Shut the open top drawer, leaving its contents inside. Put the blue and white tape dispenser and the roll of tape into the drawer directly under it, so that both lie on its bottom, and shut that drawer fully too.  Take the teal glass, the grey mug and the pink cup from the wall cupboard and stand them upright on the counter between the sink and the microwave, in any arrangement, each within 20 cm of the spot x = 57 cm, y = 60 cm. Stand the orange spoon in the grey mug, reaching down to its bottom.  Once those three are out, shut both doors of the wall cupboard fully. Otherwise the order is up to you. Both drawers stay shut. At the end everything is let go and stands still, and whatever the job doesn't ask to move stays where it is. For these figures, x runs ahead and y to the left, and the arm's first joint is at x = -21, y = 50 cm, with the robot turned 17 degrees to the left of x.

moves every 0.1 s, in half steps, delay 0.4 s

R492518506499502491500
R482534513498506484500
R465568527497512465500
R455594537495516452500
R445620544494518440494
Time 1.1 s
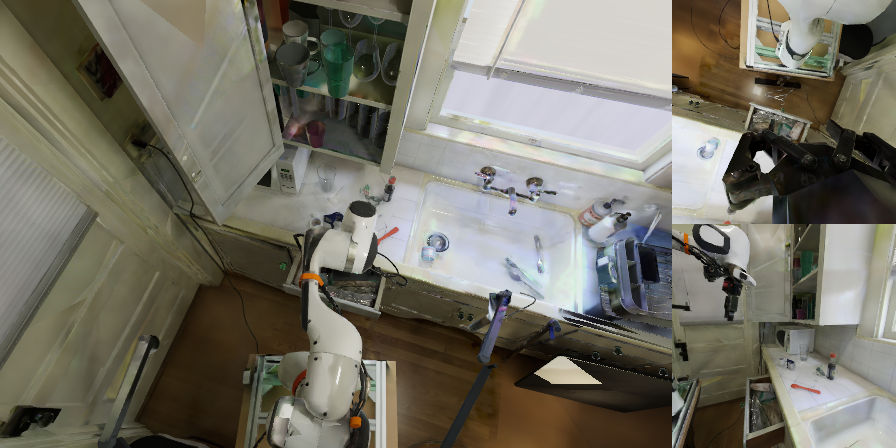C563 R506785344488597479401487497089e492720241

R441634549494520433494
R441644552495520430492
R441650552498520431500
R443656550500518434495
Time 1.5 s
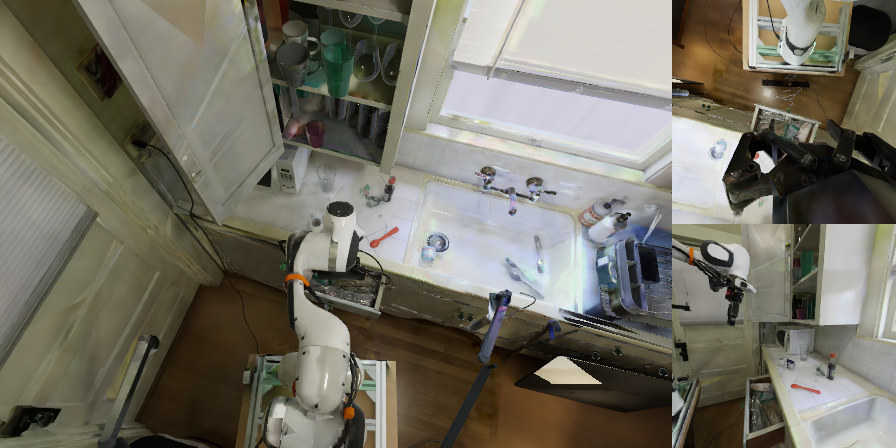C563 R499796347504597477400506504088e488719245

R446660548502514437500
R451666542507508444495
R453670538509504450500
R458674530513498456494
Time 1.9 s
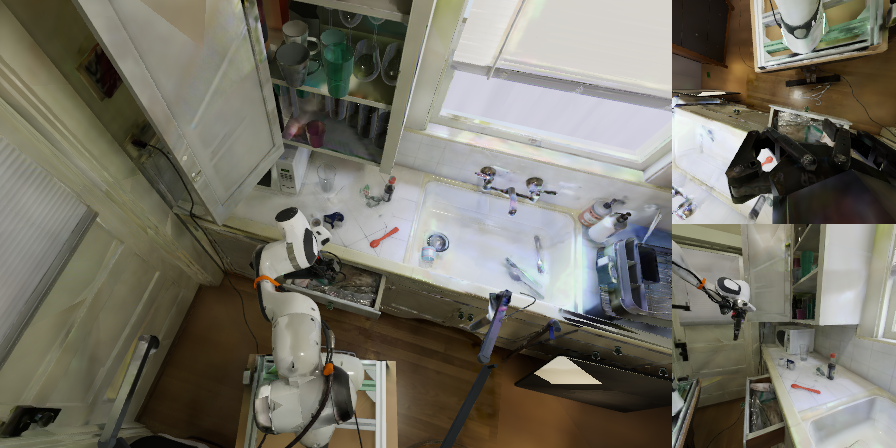C563 R489818353536589474410541513080e484715260

R458678524517492461500
R463682514520486469495
R466684504522480475500
R472686495524476478495
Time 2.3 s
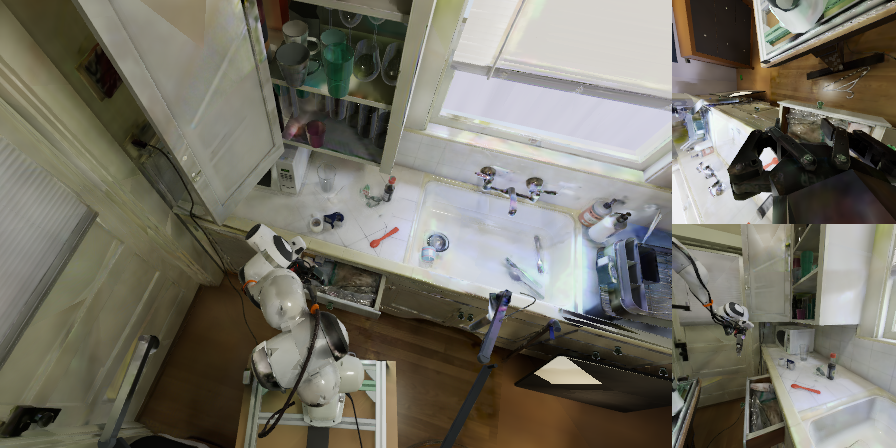C563 R484838355558578476424563517074e481715283

R477686492525474480500
R480686489526474482495
R483688490524474483500
R487690502520478486500
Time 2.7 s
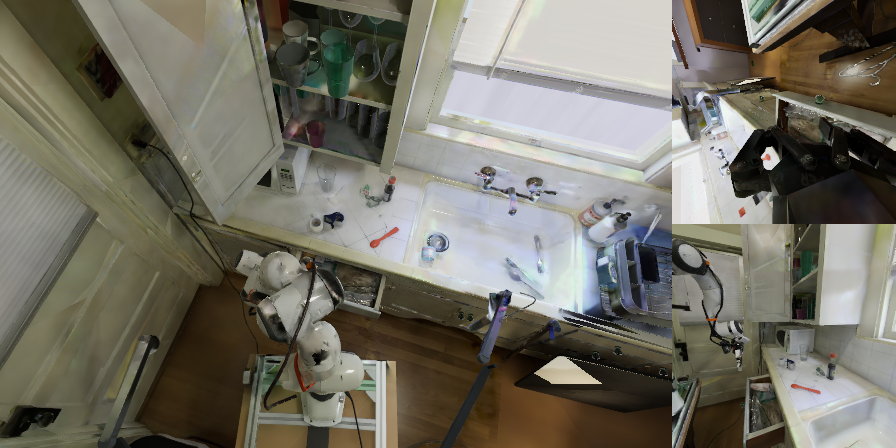C563 R480864355573567490434574517069e479723310

R492690513516482488500
R500670532510490490500
R508650546507496493500
R513604560507500495500
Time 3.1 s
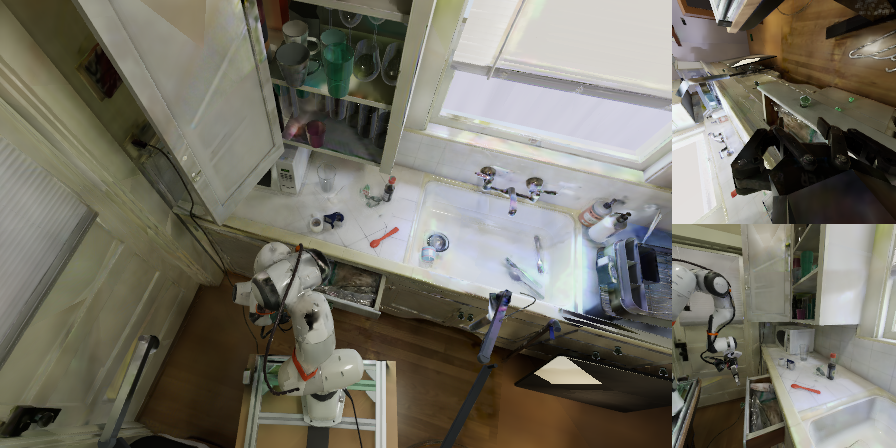C563 R478890352579560509439578516063e470739330

R514564568506500498500
R518532588508498501500
R520512601509494506500
R527506621511492512500
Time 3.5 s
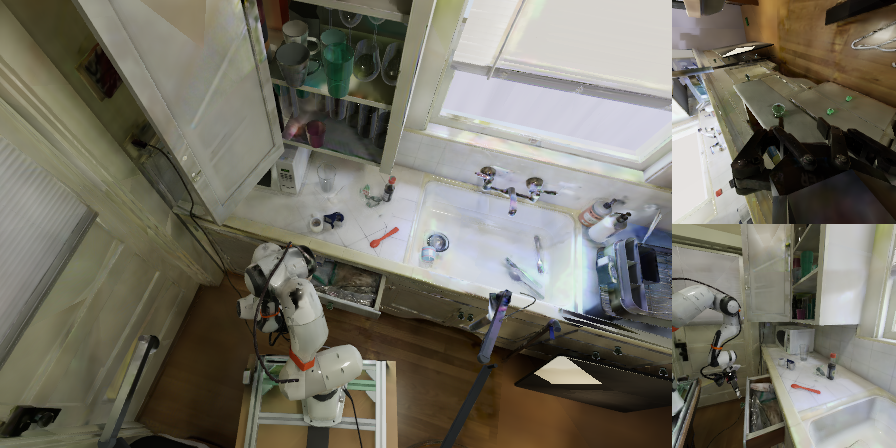C563 R478913353581557517441579516063e461760343

R535502647513488515500
R541498662515486518500
R544492670517486517500
R538490647513488515500
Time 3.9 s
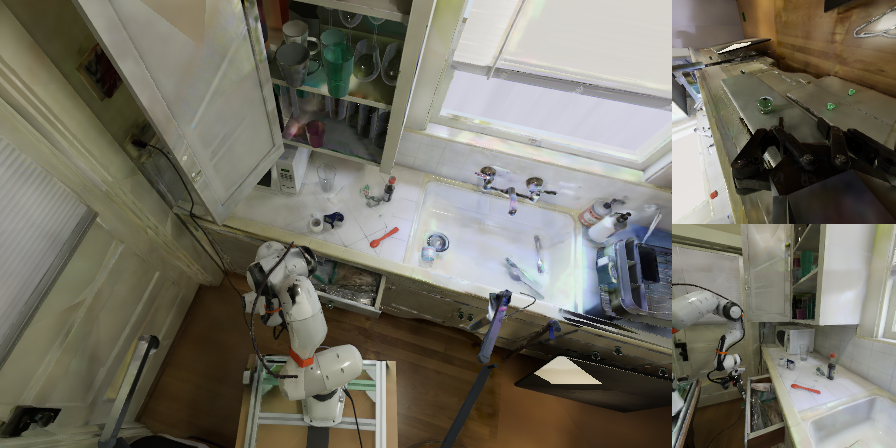C563 R481919363581556519441579518063e461767346

R529488624510490510500
R518486595506492505500
R510488574502494503500
R508490563
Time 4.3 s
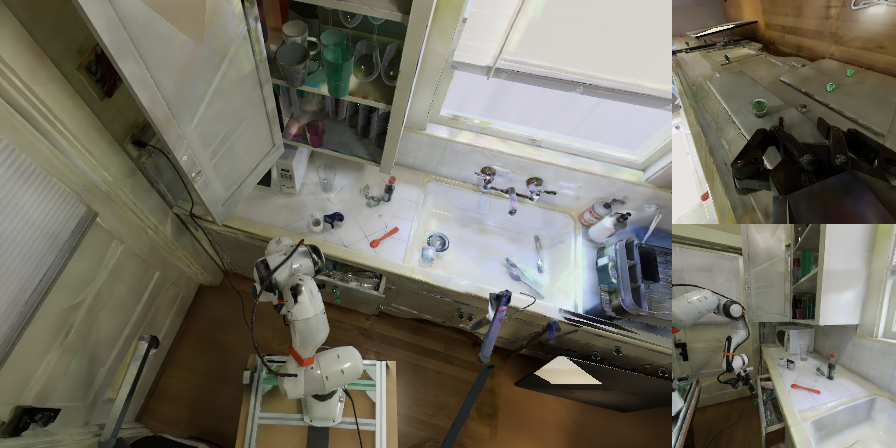C563 R486921382575561527434572521063e466767348

R507492559
R510494559
R512496558
R509498550
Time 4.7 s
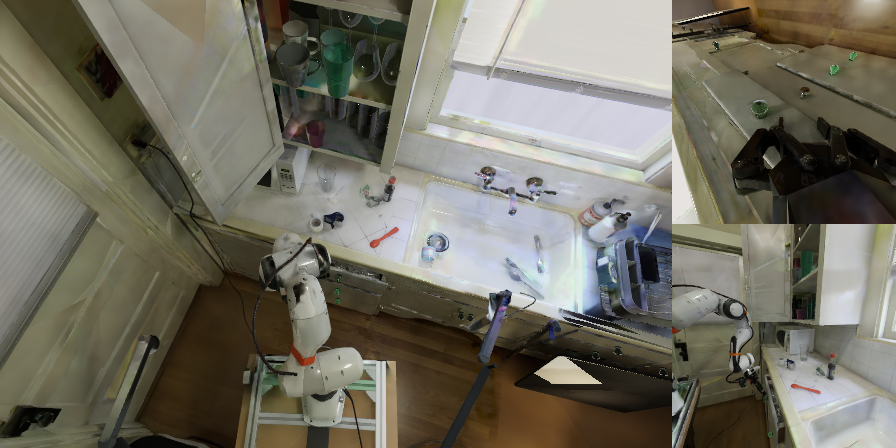C563 R490920394573562530432569522063e470767349

R507498541
R505500531
R504500527
R503500525
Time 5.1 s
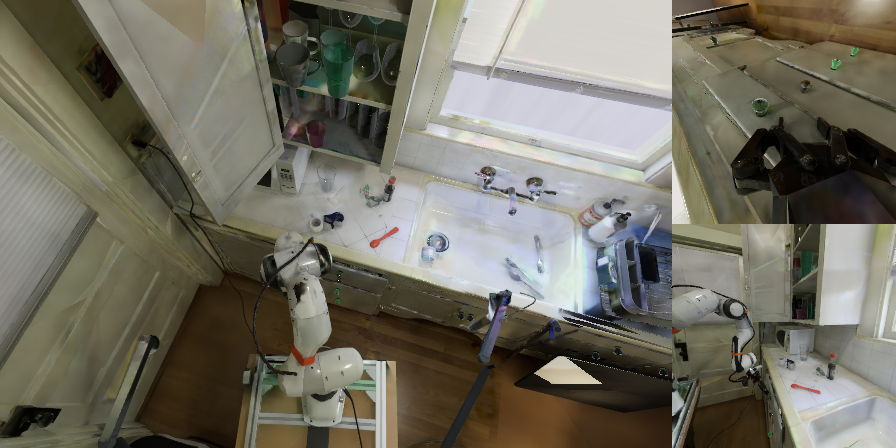C563 R491919398572562530431569522063e471767349

R503500525
R503500522
R501500519
R501500519
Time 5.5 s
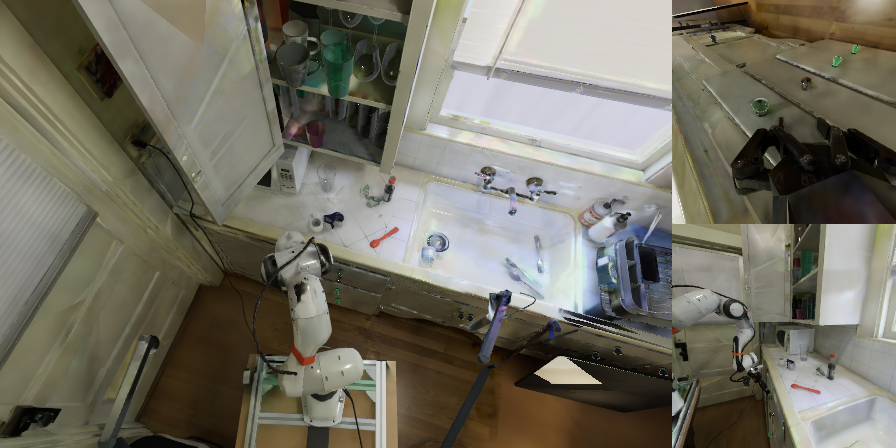C563 R491919400572562530431569522063e472767349

R503500518
R503500518
R503498518
R503498518
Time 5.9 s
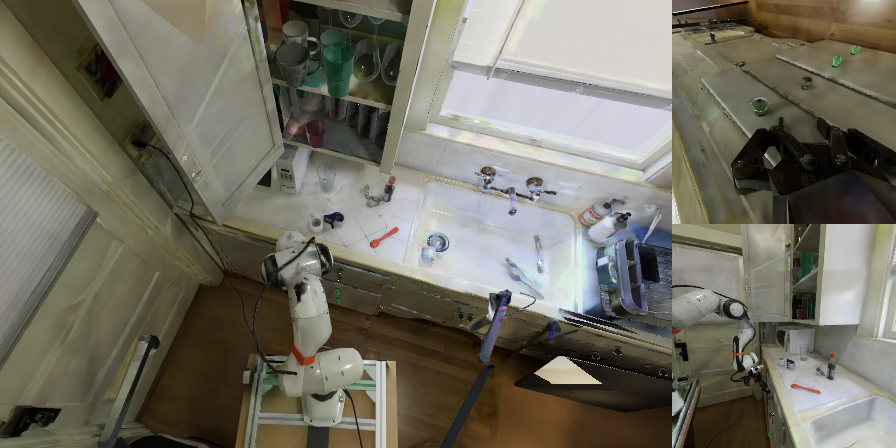C563 R491920401572563530431569520063e472767349

R503498518
R503498518
R503498518
R503498518
R499512506
R495524493
R496550473
R497574453
R515592445
R533604443
R549600458
R558592471
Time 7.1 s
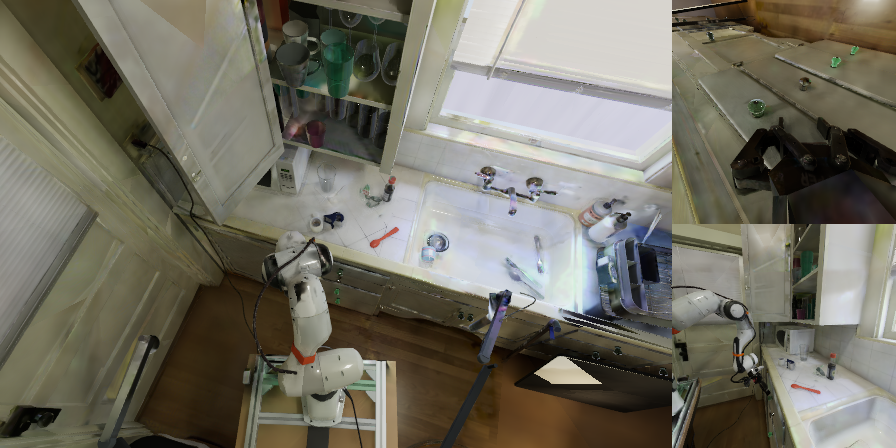C563 R491924400571563531430569520064e472771351

R554576486
R547566491
R538554495
R532548497
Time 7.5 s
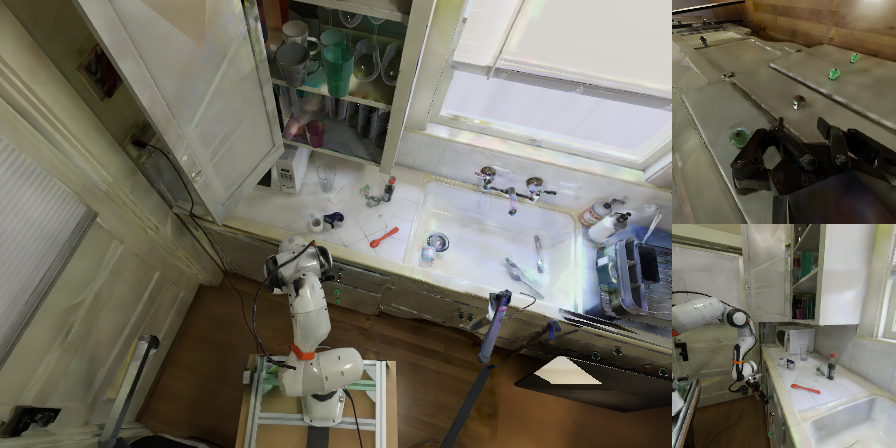C563 R497936395572562531431570519064e471780353

R524538495
R518534495
R509526489502504503460
R505518489502502503460
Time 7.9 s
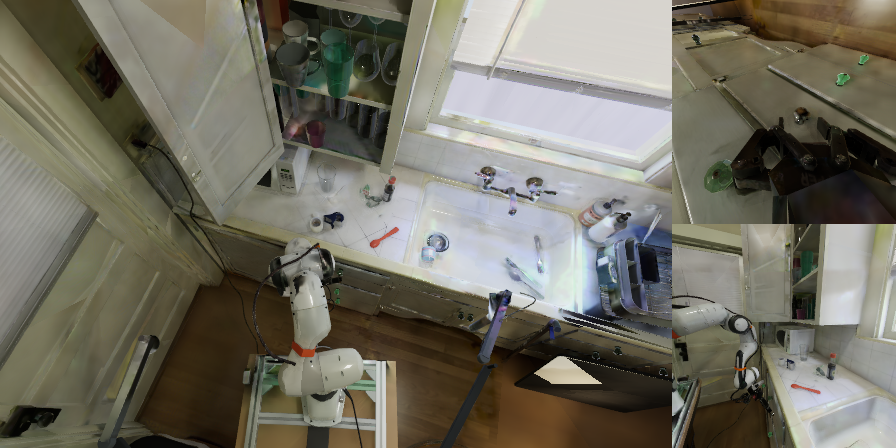C563 R505945396572562532431570519064e474789354

R501512492504502502460
R498506494504502502460
R498504497504502502461
R499500496503502500469
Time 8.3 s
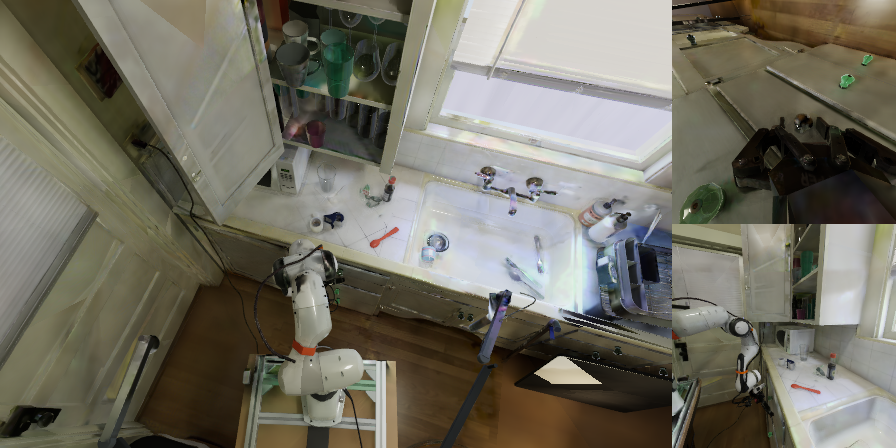C563 R509949396572562531431570519055e475792355

R499500496503502500469
R499500496503502500469
hold
hold
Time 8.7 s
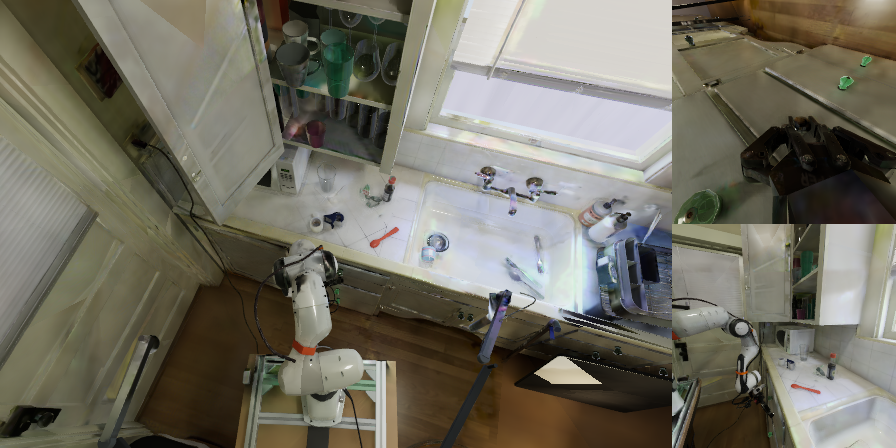C563 R509950396571563531431570519032e475793355

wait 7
R495500479
R489500464
R480500431
R470500399
R460500360
R450500329
R445500311
R443500305
R443500308
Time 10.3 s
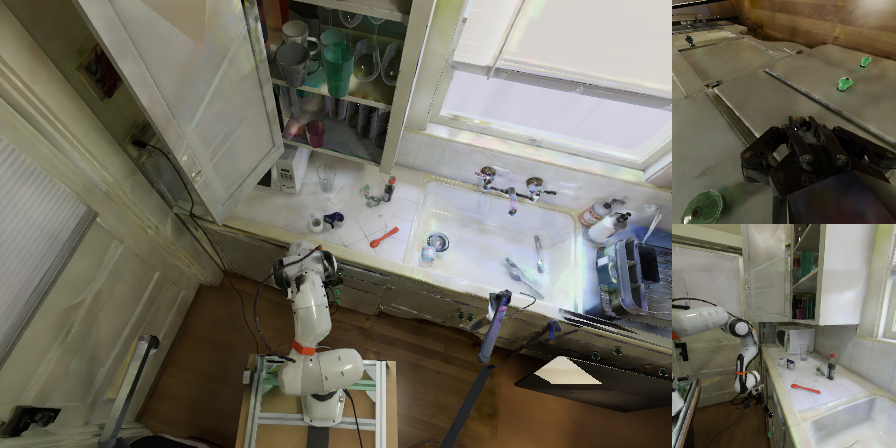C563 R508950393571562533431570519032e474793355

R445500311498504504490
R448500326498504504490
R452500335498504504490
R460500364
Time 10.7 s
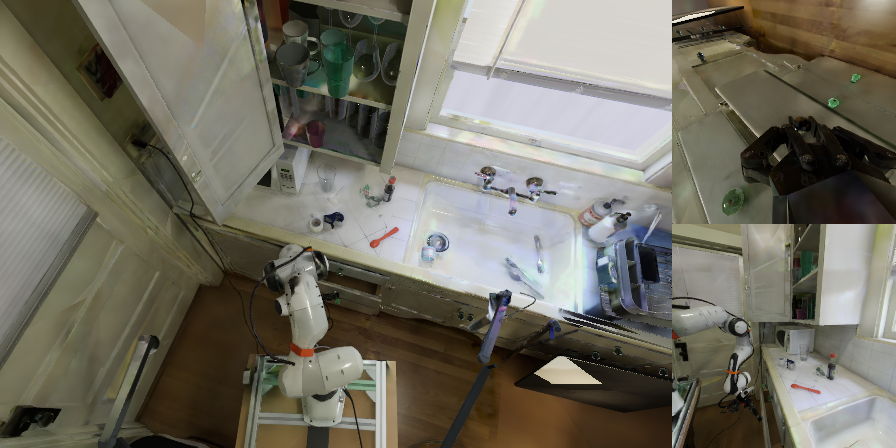C563 R502950372572561533432570520032e467792353

R469500390
R477500419
R483500441
R487500453
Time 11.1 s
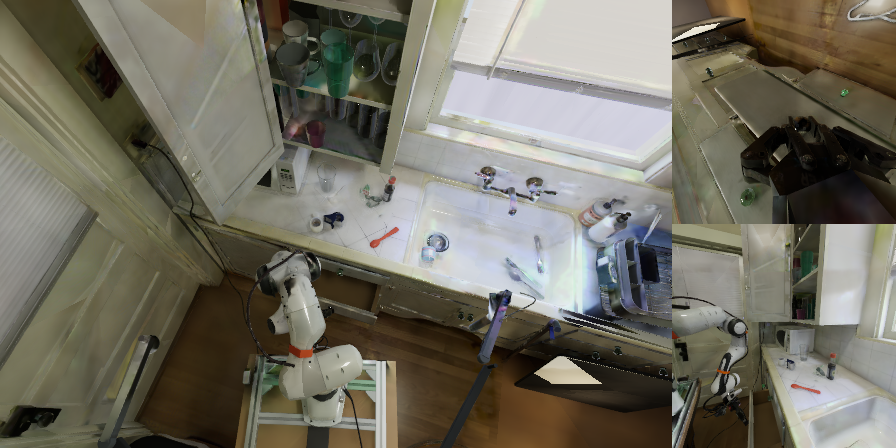C563 R497950355572561533431570520032e462792351

R489500456
R488500455498504501526
R487500453498504501526
R487500453498504501526
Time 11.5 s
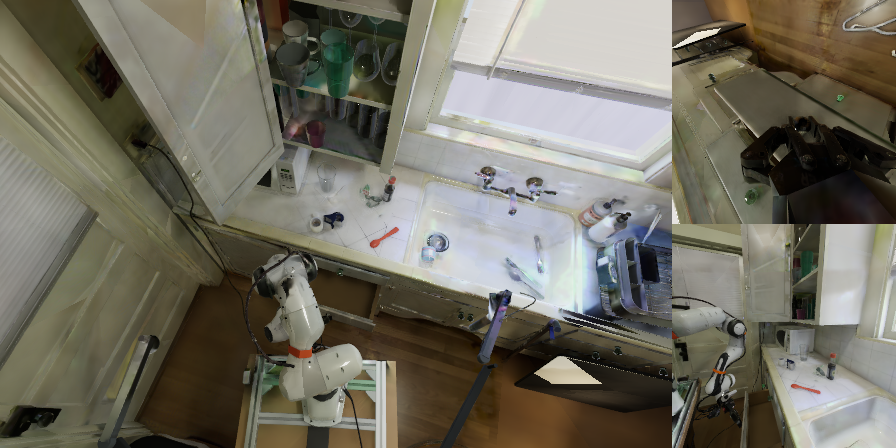C563 R495950349571562533431569520032e459793350

R493498459500506500518
R501492467502506499508
R502490472502506499500
R504490475
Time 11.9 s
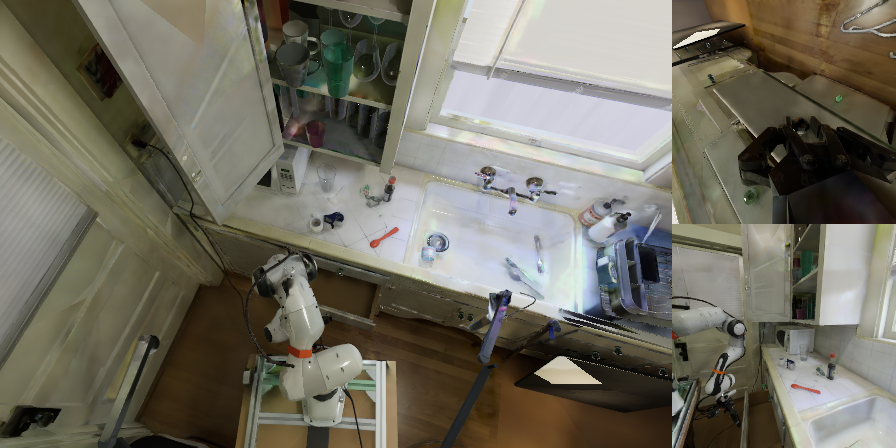C563 R494950347571563533430569519045e459793350

R503488480
R504488488
R502490496
R501490502
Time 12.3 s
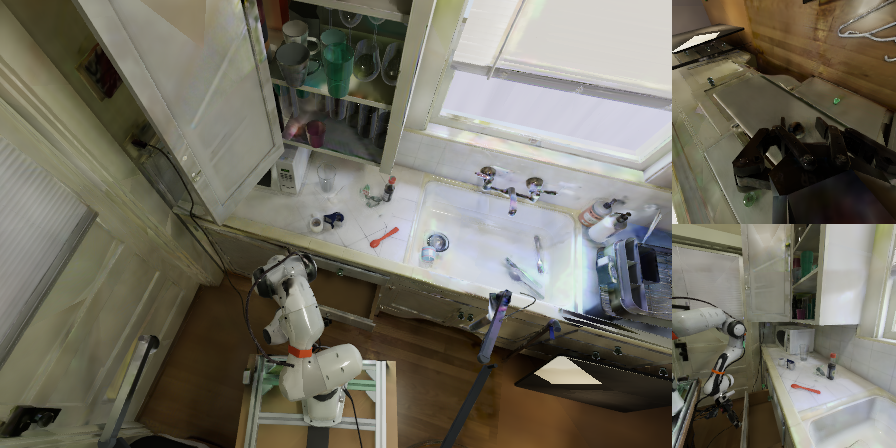C563 R493951344571563531430568520058e459794350

R500492507
R499492506
R499494506
R500494503
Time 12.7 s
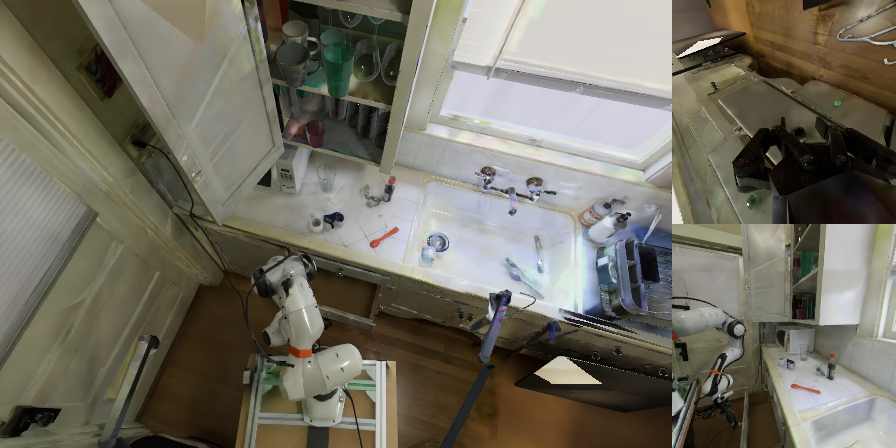C563 R493951342571563530430569521058e458794350

R500496503
hold
hold
hold
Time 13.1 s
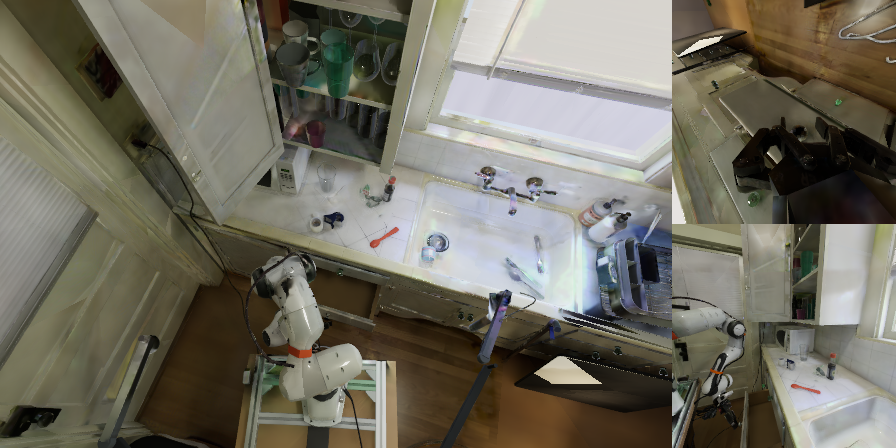C563 R493950343572563531431569521058e458794350

hold
hold
R488486494
R474472487
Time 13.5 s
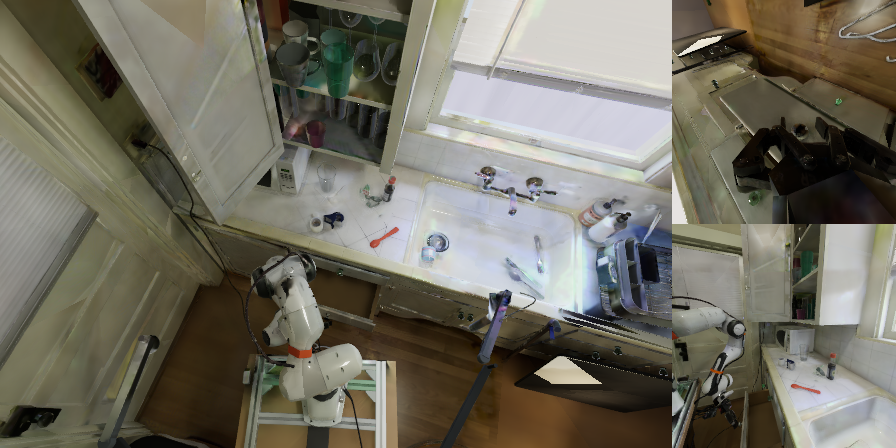C563 R493949343572562531431569521058e458793350

R458436486501506502500
R445406488502512503500
R457372508506530508506
R472348527508544511506
R494338543509558516509
R507338551508564521500
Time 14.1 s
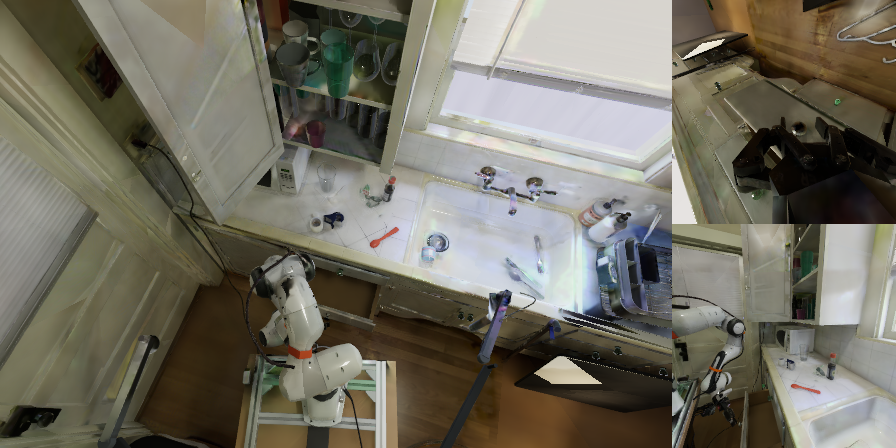C563 R489946340572563530431569523058e458789349

R513342550506568525508
R512346548507568527500
R506348550508566529508
R500350552510564527500
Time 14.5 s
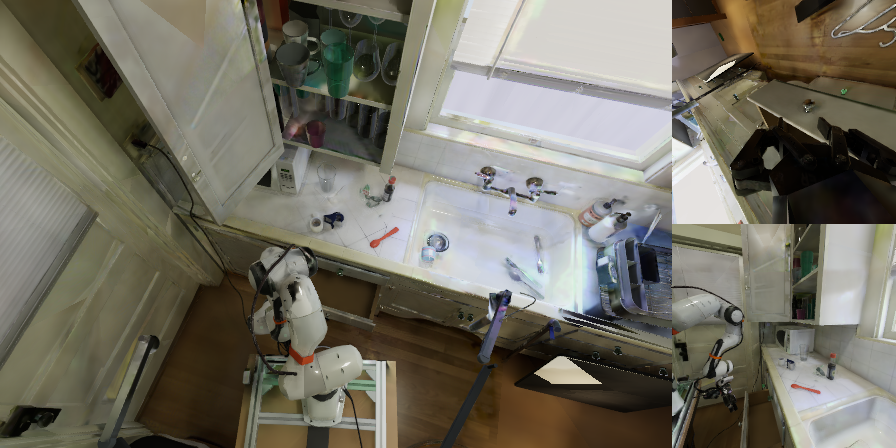C563 R484925344576563517437564543067e463769346

R495352565514562530507
R494352578518562529500
R492358599521556529506
R490364615522552528500
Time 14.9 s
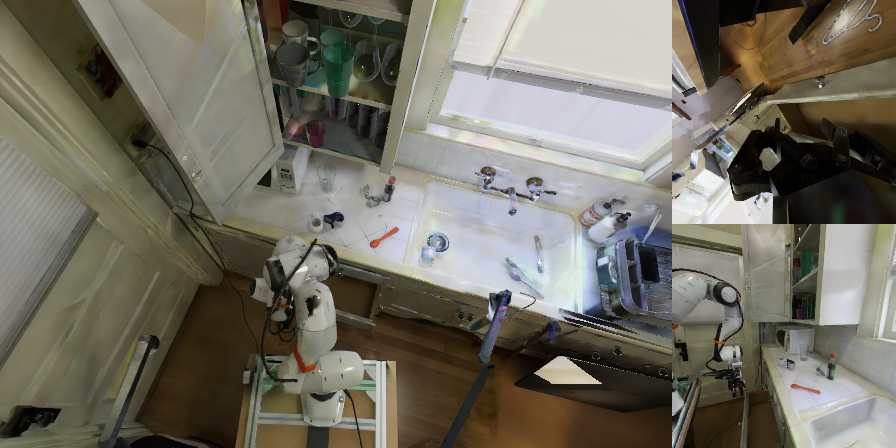C563 R486899352570571489454556570079e479743336

R487378637525544529505
R486390650526538526500
R484408661526530523500
R484422668524522520500
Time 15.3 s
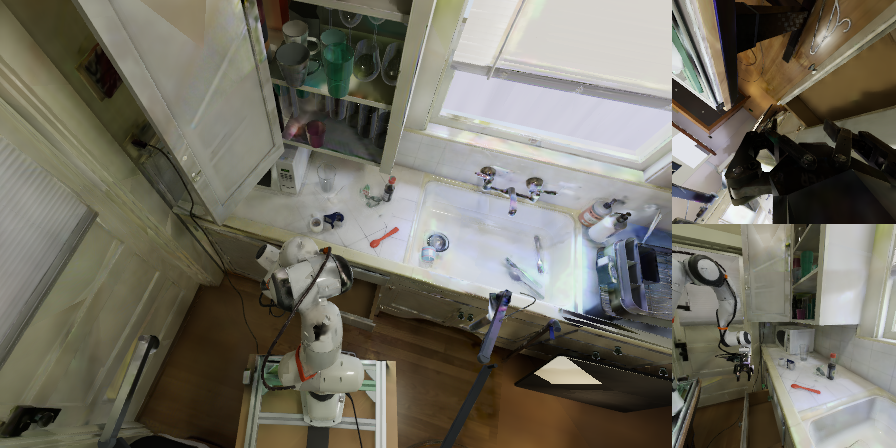C563 R485880361557579476472546584084e486729323

R483438676524514517500
R484452685524510517500
R483466691526506516500
R482476696526504516500
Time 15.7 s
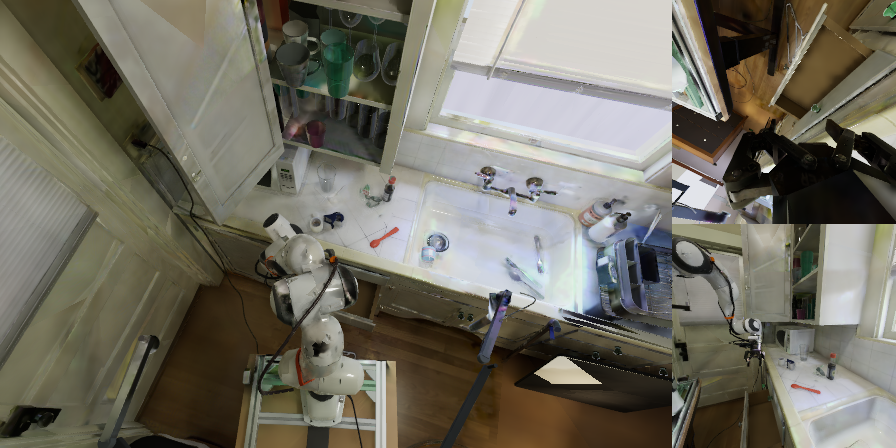C563 R482863381542588479486530594088e488723314

R484486688523502515500
R485492680522500514500
R489500650520498511500
R493504625516498508500
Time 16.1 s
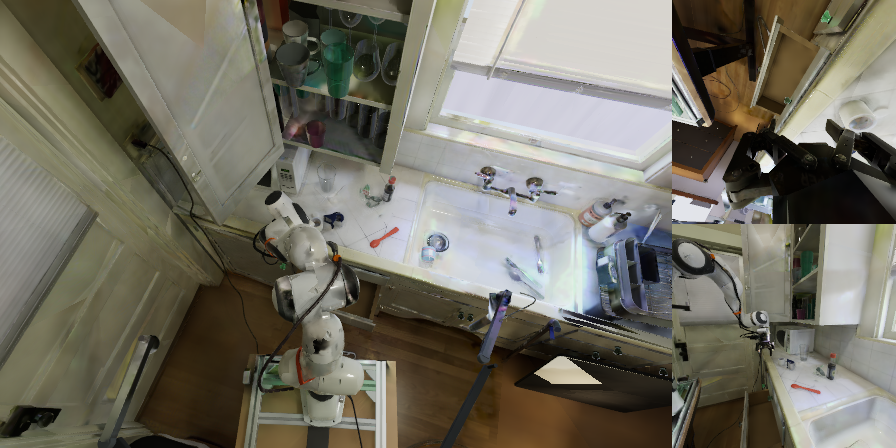C563 R478852405535593490490515598088e489725317

R500508590511496505500
R506508567508496501500
R510508552506496501500
R513508542506496501500
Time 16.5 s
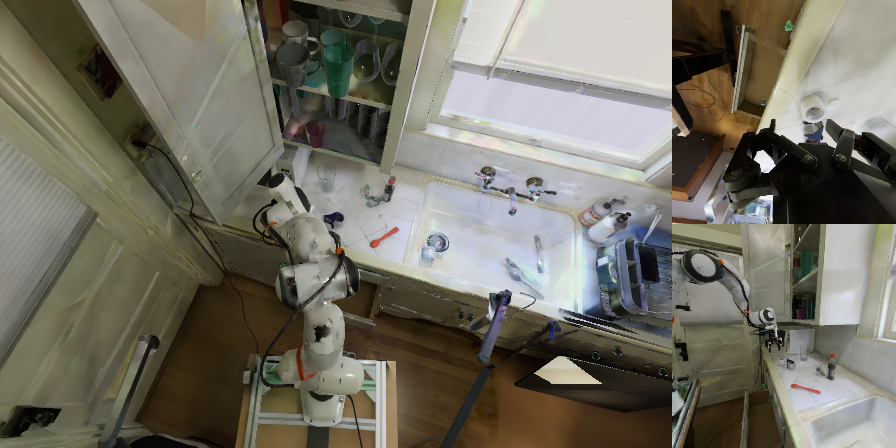C563 R475849424529596498491504600088e490730324

R513508540504496499500
R515508538504496499500
R511508534
R508508526
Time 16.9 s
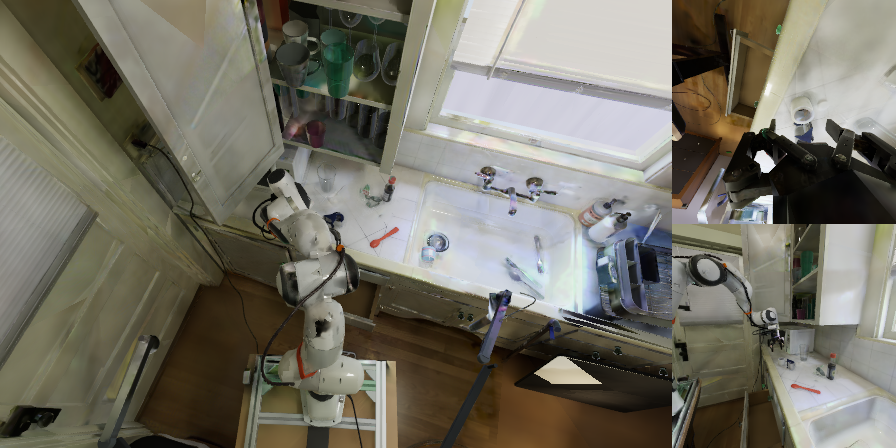C563 R474849429527596500491502600088e490732327

R505504514
R501500504
hold
R500496497
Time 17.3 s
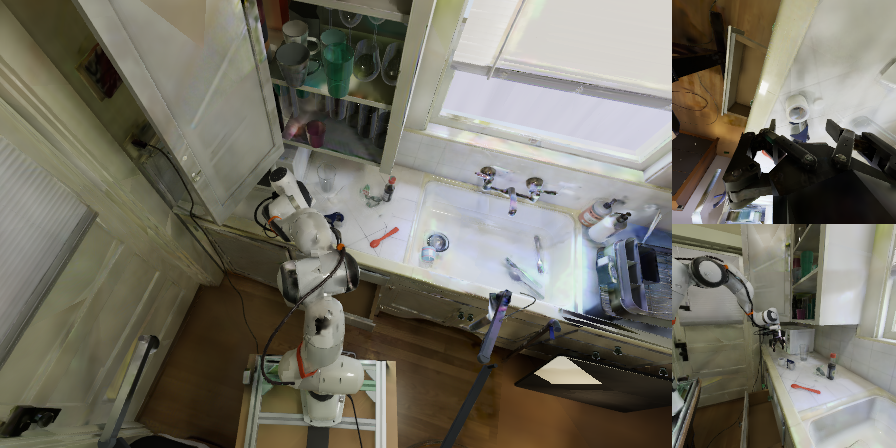C563 R475850434527596502490501600088e490734329

R500496497
R502496496
R502496496
R502496496
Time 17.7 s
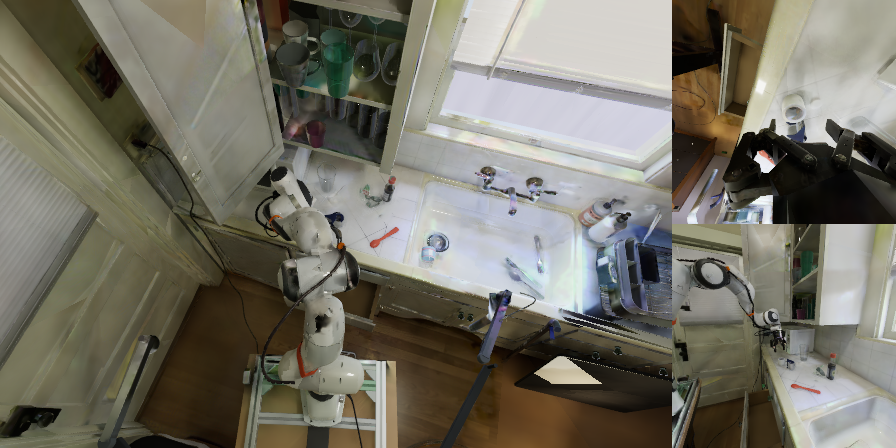C563 R475850435527596502489500599088e490735330

R502496496
R502496496
R502496496
R508514494
R515532494
R523560494
R527582496
R523594498
R520596501
R511578502
R505560504
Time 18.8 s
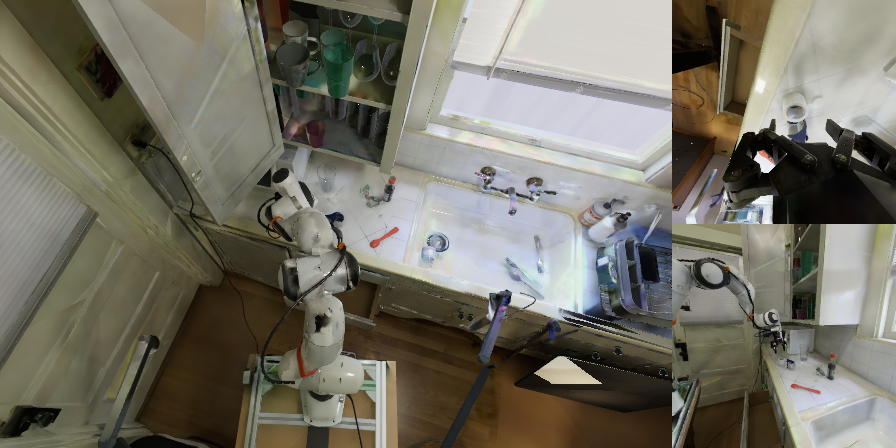C563 R478853434528596503489500599088e490735331

R498538504503504500460
R495524503503504500460
R495516503503504500460
R495514503503504500460
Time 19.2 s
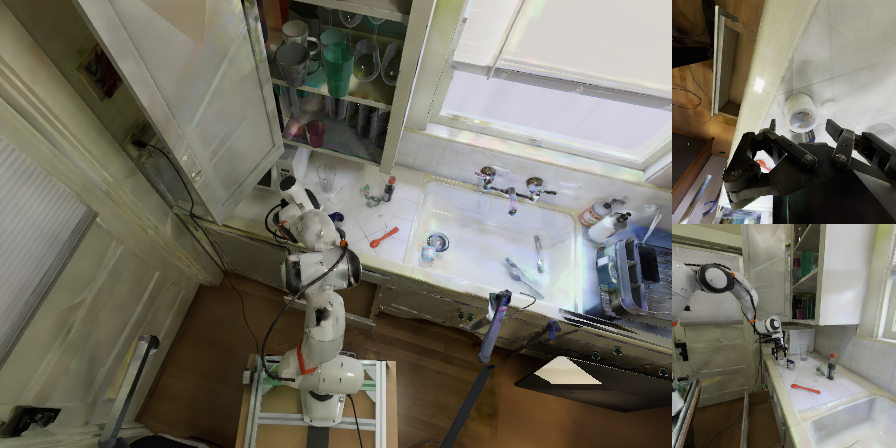C563 R482865434528596502488501599088e491739334

R495514503503504500460
R494514502501504502460
R494514502501504502460
R494514502501504502460
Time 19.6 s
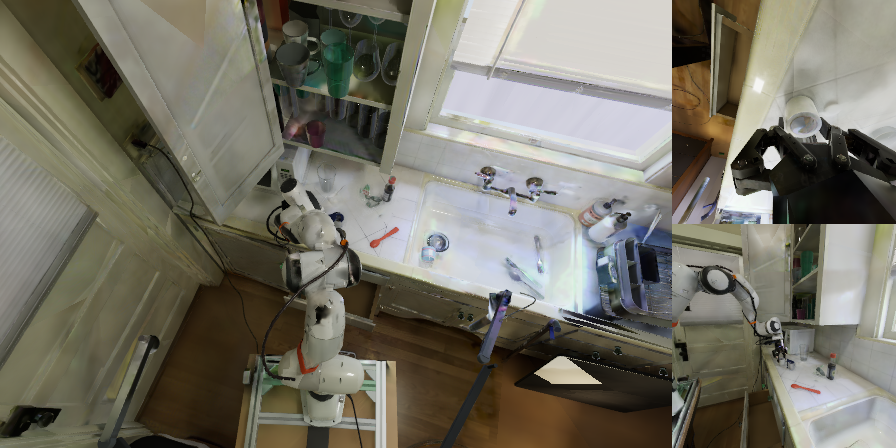C563 R482867434528596502488501599061e492740336

R491502501
R487488499
R480470497
R477452495
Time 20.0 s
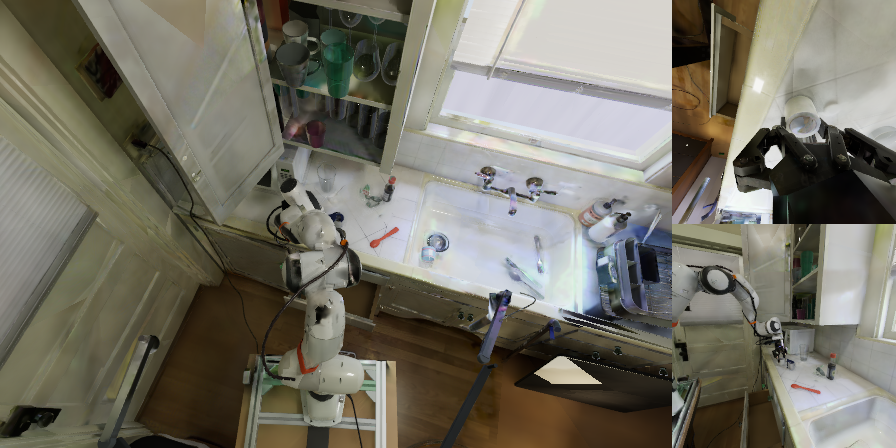C563 R482867434528596503489501599057e492740336

R480444492
R483440490
R490452485
R493466480493502500490
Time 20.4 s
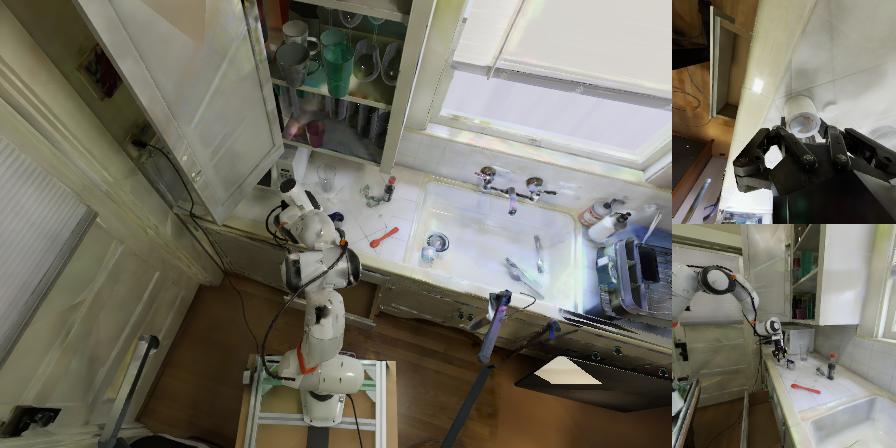C563 R481867434528596503489500599057e491740335

R495478476493502500490
R495482476493502500490
R497484478493502500490
R498484477493502500490
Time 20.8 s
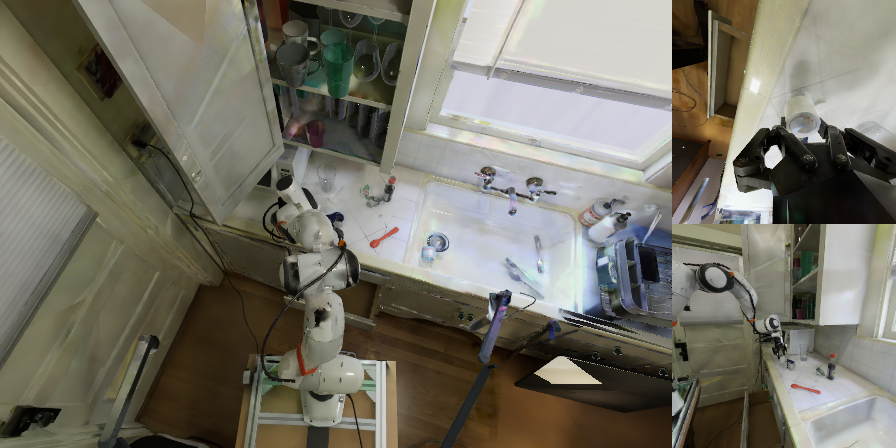C563 R479862436528596506489497599057e490738334

R498484480494502502490
R500486486
R500492490
R503498493
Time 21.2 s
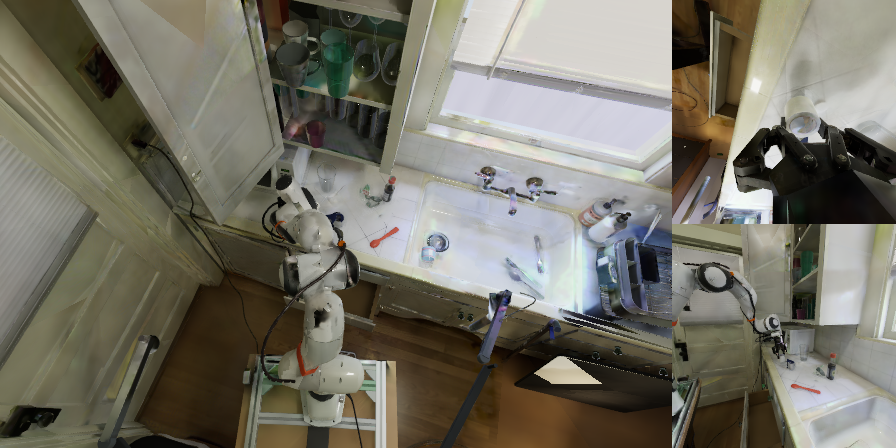C563 R479861435528596505489498599057e490738333

R503502498
R503504500
R501502502
R500502503
